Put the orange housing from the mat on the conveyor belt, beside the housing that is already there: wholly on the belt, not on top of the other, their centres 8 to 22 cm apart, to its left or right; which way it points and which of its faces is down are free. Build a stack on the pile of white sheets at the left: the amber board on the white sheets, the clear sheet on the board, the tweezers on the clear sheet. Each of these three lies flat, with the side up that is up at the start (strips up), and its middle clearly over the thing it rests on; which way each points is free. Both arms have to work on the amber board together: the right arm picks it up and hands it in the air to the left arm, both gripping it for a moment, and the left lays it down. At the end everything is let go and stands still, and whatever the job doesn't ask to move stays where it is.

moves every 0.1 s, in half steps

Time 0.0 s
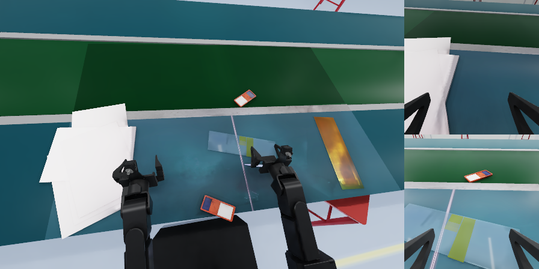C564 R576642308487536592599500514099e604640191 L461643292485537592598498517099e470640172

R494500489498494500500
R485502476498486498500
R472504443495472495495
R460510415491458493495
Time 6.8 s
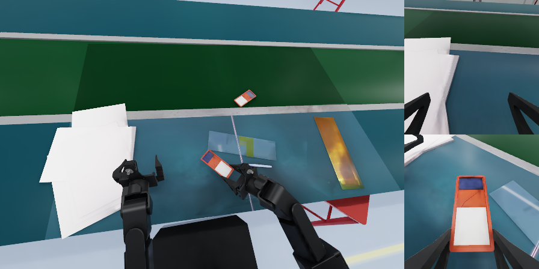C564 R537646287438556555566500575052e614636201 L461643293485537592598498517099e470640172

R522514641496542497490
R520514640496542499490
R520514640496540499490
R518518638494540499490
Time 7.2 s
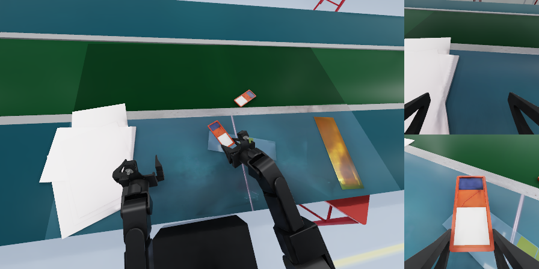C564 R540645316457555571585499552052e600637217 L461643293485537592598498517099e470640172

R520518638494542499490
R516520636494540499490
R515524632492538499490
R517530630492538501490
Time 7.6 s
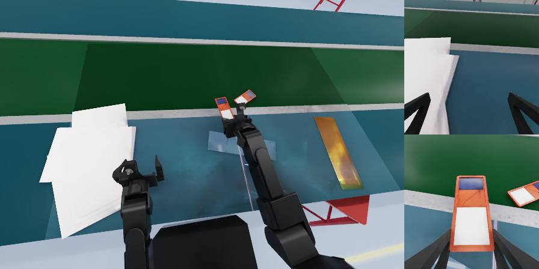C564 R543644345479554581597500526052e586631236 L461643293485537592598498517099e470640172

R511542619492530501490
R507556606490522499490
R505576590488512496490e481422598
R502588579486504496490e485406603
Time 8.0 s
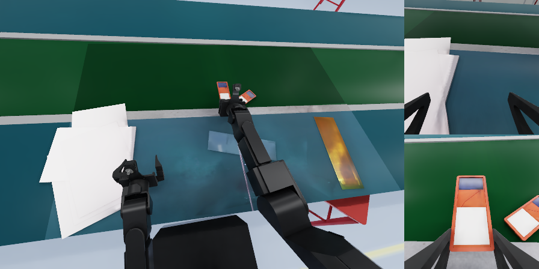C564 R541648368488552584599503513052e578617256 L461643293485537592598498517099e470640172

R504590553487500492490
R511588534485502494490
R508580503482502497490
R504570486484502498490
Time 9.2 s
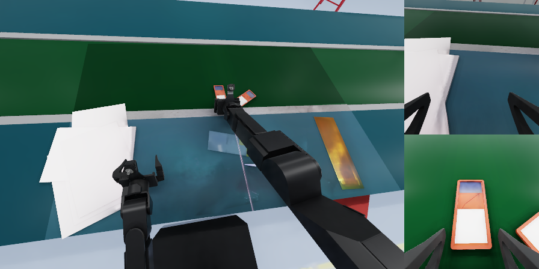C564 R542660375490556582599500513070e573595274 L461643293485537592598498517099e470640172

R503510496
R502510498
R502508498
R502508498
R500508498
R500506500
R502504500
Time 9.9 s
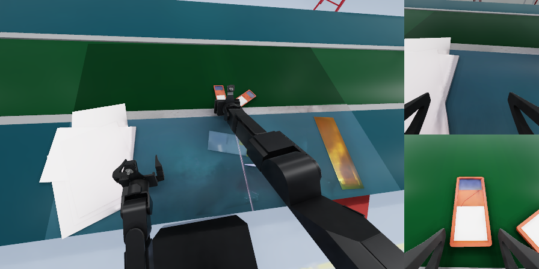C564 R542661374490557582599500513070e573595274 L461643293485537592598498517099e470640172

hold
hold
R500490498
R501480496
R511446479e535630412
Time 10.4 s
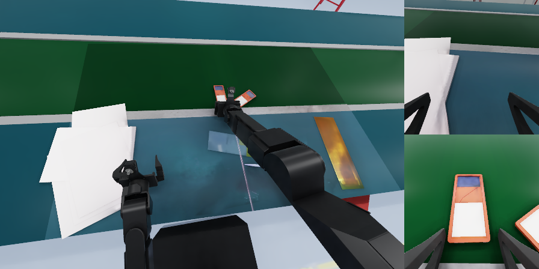C564 R543660373491556582599496514070e573590276 L461643293485537592598498517099e470640172

R524420461494500499500e556698365
R566434449491508517493e588758327
R608442439495502518493e604778303
R660438431498492502490e627790286
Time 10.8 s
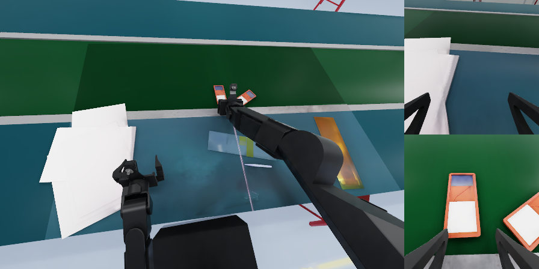C564 R546659371494564577600497510061e579585279 L461643293485537592598498517099e470640172

R709426424501496504494e655796270
R753410418508500503490e676798255
R775408401506496503493e694802242
R818402389510506498491e709804226
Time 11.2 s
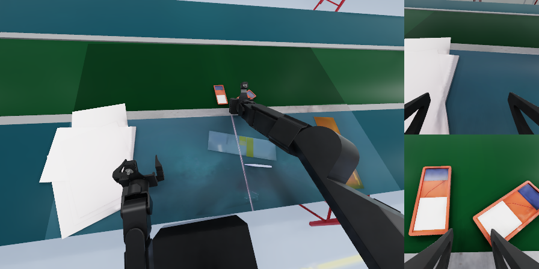C564 R559659373494569572600499509048e587583280 L461643293485537592598498517099e470640172

R833402369509502497494e721804211
R868400352505500497490e743798200
R874404351505502497494e745800199
R890408354511514494500e739804198
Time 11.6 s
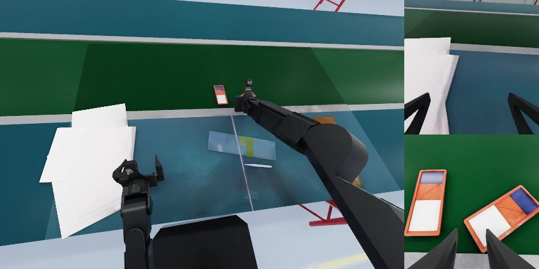C564 R563657375491570570599501512037e591582280 L461643293485537592598498517099e470640172

R911412332507510491500e751802185
R881414330507506493494e737802185
R881414328507506493494e737802185
R885414329507508493500e739802186
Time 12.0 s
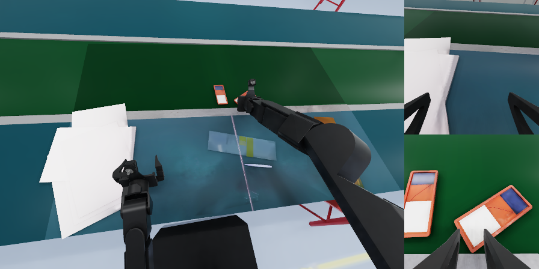C564 R565657375492570571599500511031e592582280 L461643293485537592598498517099e470640172

R885416329507508493500e741802186
R885416329507508493500e741802186
R886416327507508493500e741804186
R886418327507508493500e741804186
R886418327507508493500e739804186
R886418327507508493500e739804186
R884418326507508493500e739804186
R884418326507506493500e739804186
R884418326507506493500e739804186
R882418326507506493500e739804186
R500500500500500500500
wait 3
R508500501e502502500
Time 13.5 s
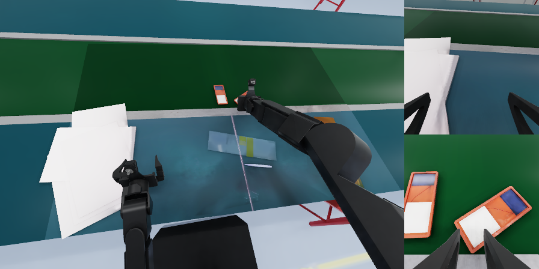C564 R565657375492570571599501511031e592582280 L461643292485537592598498517099e470640172

R533500507500506498500e507504497
R571500513499516496500e515510494
R614500519499524494500e526520490
R647500518501528494500e537528485
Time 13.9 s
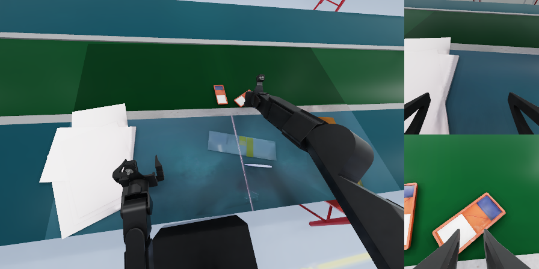C564 R577653379500570571600499501031e595583279 L461643292485537592598498517099e470640172

R670504511501530490500e543536480
R679494504501534492500e546536476
R679472504506530487500e546538475
R674452501509530493500e553534471
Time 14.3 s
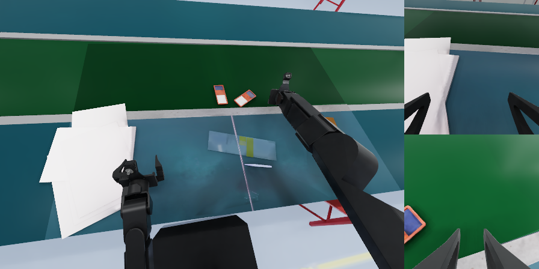C564 R611649381521567571598487483031e603588275 L461643292485537592598498517099e470640172

R657444493510536514500e553534469
R639432488512530514500e556534466
R619406491516524516500e558538460
R602374495522516517500e562542453
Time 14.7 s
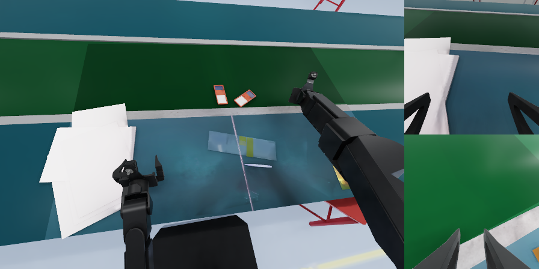C564 R633642379531566568594487469031e612591272 L461643292485537592598498517099e470640172

R582352494526510518500e563548445
R555350482528502516500e566554437
R528362464526494516500e580560425
R492382444526486514500e596564409
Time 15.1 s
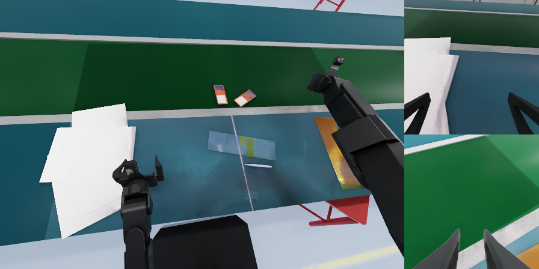C564 R641625381527565571594496467031e615589271 L461643292485537592598498517099e470640172

R453392422518472503500e608572397
R420382411522464503500e618578384
R404376397526462500500e630582372
R393386377529464496500e638592359
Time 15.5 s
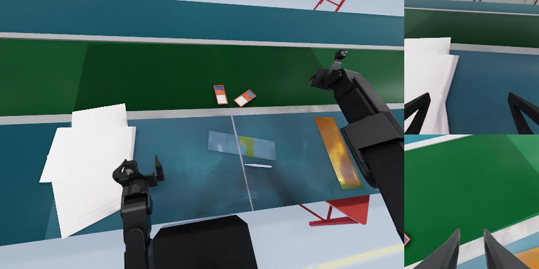C564 R636621381512572568598502481031e617587272 L461643292485537592598498517099e470640172

R364410354525458494500e642602347
R381410361534472491500e636608348
R365416349532470489500e639612343
R363420348532468489500e639612343
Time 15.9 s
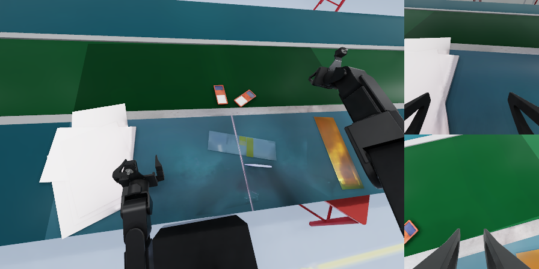C564 R633619381503575566599506489031e618586272 L461643292485537592598498517099e470640172

R365422347530470488500e639612343
R381418347537482481500e637616340
R383430347537486479500e633620340
R381436347537486479500e631622339
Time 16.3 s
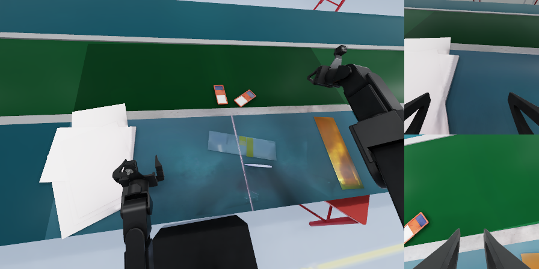C564 R631617380497576565599508494031e619584272 L461643292485537592598498517099e470640172

R381436347537486479500e631622339
R381436347537486479500e631622339
R381436345537486479500e631622339
R381436345537486479500e631622339
R381436345537486479500e631622339
R381436345537486479500e631622339
R381436345537486479500e631622339
R381436345537486479500e631622339
R381436345537486479500e631622339
R381436345537486479500e631622339
R381436345537486479500e631622339
R381436347537486479500e631622339
R381436347537486479500e631622339
R381434347537486479500e631622339
R381436347537486479500e631622339
R381434347537486479500e631622339
R381434347537486479500e631622339
R381436347537486479500e631622339
R381434347537486479500e631622339
R381434347537486479500e631622339
R381434347537486479500e631622339
R381434347537486479500e631622339
R381434347537486479500e631622339
R381434347537486479500e631622339
R381436347537486479500e631622339
R381436347537486479500e631622339
R381434347537486479500e631622339
R381434347537486479500e631622339
R381434347537486479500e631622339
R381434347537486479500e631622339
R381434347537486479500e631622339
R381436347537486479500e631622339
R381434347537486479500e631622339
R381434347537486479500e631622339
R378436344535486479500e633622338
R378434344537486479500e633622338
R378434344537486481500e633622338
R378436344535486479500e633622338
R378436344535486479500e633622338
R378436344535486479500e633622338
R378436344535486479500e633622338
R378436344535486479500e633622338
R378436342535486479500e633622338
R378436344535486479500e633622338
R376436344535486479500e633622338
R378434344535486479500e633622338
R378436344535486479500e633622338
R378436344535486479500e633622338
R378436344535486479500e633622338
R497498510502494500500
R493496519506490501500
R499496520506494501500
R491496519504492499500
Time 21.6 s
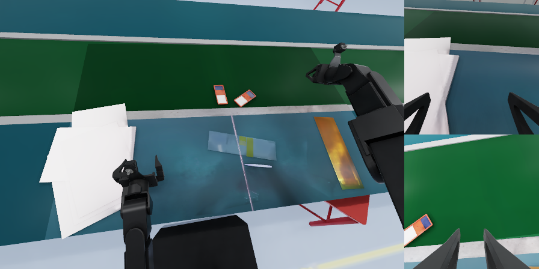C564 R628616384490572569599509504031e614581275 L461643292485537592598498517099e470640172

R499500510
R510502503496506499500
R523510495492512499500
R536516489486524498500e498498502
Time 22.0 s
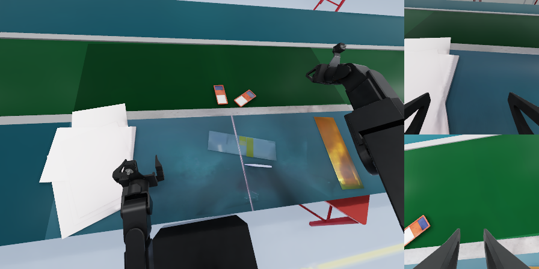C564 R632617384495574567600509497031e608578278 L461643292485537592598498517099e470640172

R528514490484526500500e498500500
R518512488484524498500
R516510488485522494500
R514504490486522498500
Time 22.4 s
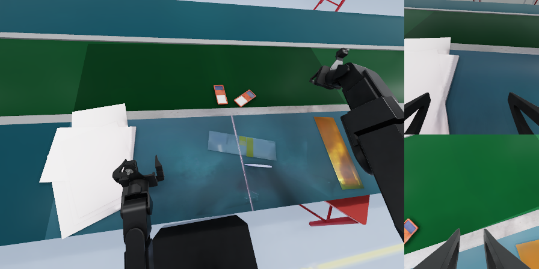C564 R637621380508581558597507477031e607578279 L461643292485537592598498517099e470640172

R516502484488520498500
R513502484490518499500
R504498484492514499500
R498496484494512499500e443482516
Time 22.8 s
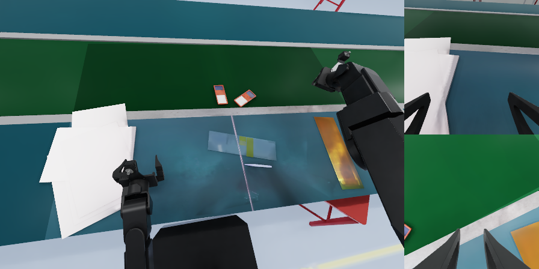C564 R639622377513584552594507466031e600576281 L461643292485537592598498517099e470640172

R503494480496508497500
R514496472494504489500
R506490471498506498500
R502484472
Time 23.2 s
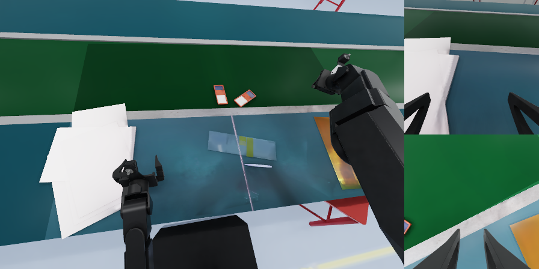C564 R638622373514585550594504466031e591574283 L461643292485537592598498517099e470640172

R503488480500506498500
R507492491
R505494497
R502492500
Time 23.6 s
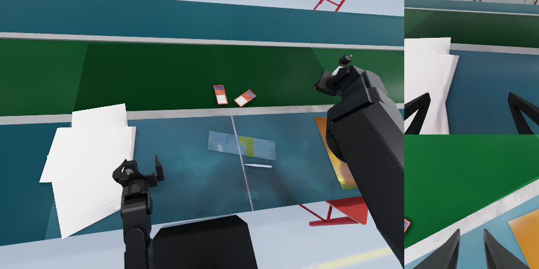C564 R638622371516585550593504464031e587572283 L461643292485537592598498517099e470640172

R502492498
R502492500
R500492502
R495494503
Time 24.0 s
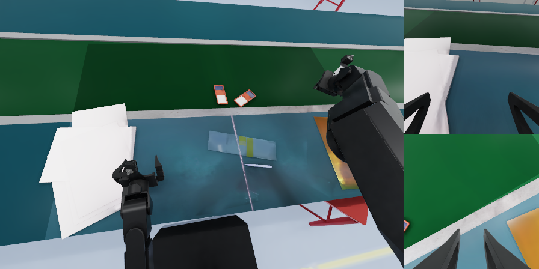C564 R639621371516585550593504463031e587572283 L461643292485537592598498517099e470640172

R495498503
R496500501
hold
hold
hold
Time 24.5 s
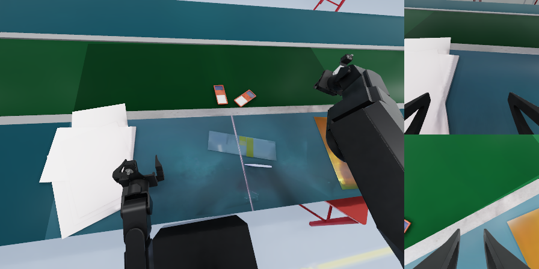C564 R639621371516585550593504464031e587572283 L461643292485537592598498517099e470640172

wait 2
R504502499e504502499
R513504496e509508497
R528510490500504500500e515516496
R543520482500508498500e522528491
R563532473501510496500e532540487
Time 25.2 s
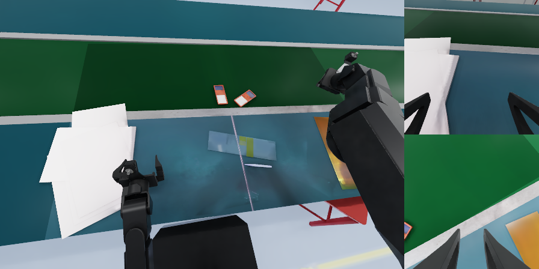C564 R642619372517583553592505462031e589574283 L461643292485537592598498517099e470640172

R576544463499510494500e539552482
R585544458499510494500e546554478
R594536455501510490500e548556475
R596532456504510488500e553558471
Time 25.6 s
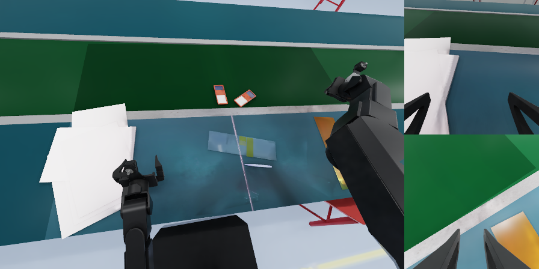C564 R655624367522580556590505458031e596583279 L461643292485537592598498517099e470640172

R596532454502508486500e556560466
R592528453502506486500e560558460
R590522455502504484500e563556457
R583518458502500484500e564554453
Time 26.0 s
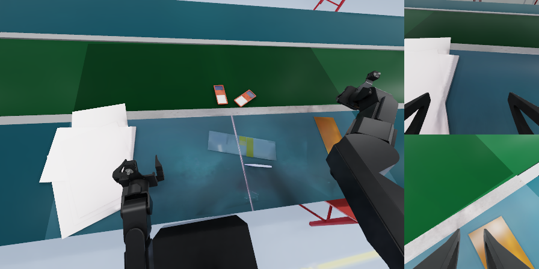C564 R669626362528575560590502456031e607593272 L461643292485537592598498517099e470640172

R573518460503496482500e564550449
R562518461503494482500e563548445
R548520465500490484500e561544442
R537522467498486484500e563536441
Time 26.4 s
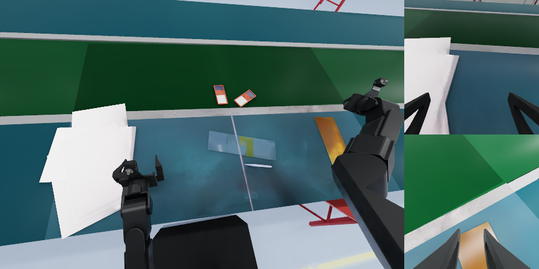C564 R676628358529569566593497462031e618601262 L461643292485537592598498517099e470640172

R529524470498484486500e561530440
R517530468496482485500e559526440
R502538470496480489500e555522441
R495544469494478489500e551518445
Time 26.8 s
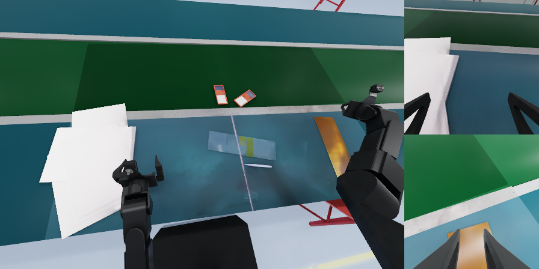C564 R675632355522566571597493476031e629605252 L461643292485537592598498517099e470640172

R491548468493478493500e548512447
R487552466491480495500e546508450
R484556461488480496500e541504454
R480558461488480498500e537504457
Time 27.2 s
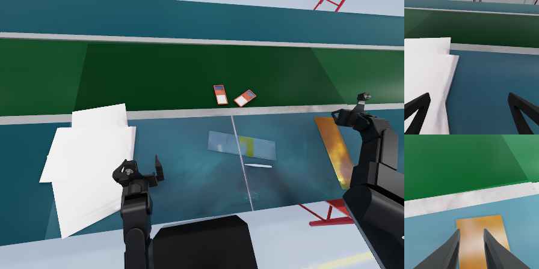C564 R669641351511569572599493492031e636607244 L461643292485537592598498517099e470640172

R482556461488484498500e534502461
R485550461490486499500e530500464
R487546462490488499500e525500469
R493538465490490501500e520498475
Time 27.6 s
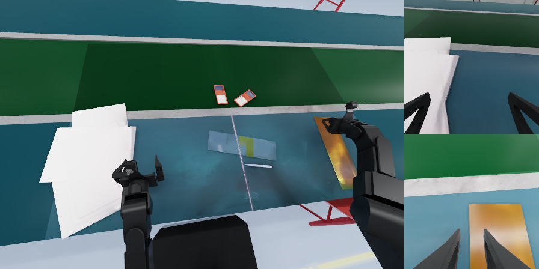C564 R663649346502573569600495502031e641607239 L461643292485537592598498517099e470640172

R498528471492492499500e517498480
R505516481e512498486
R511514483e508500489
R510508487
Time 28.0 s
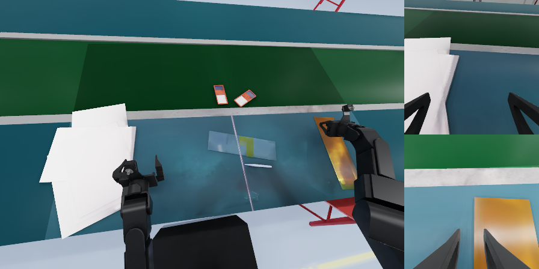C564 R662651344500574567600495505031e642607237 L461643292485537592598498517099e470640172

R510506489
R510506489
R510506489
R512506490
R509502493
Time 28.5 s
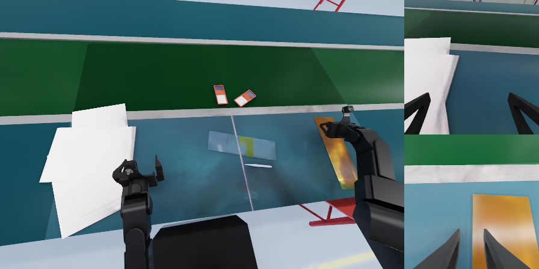C564 R663652343501574567600494505031e643607237 L461643292485537592598498517099e470640172

R505500497
hold
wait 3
R500514498
R503528494
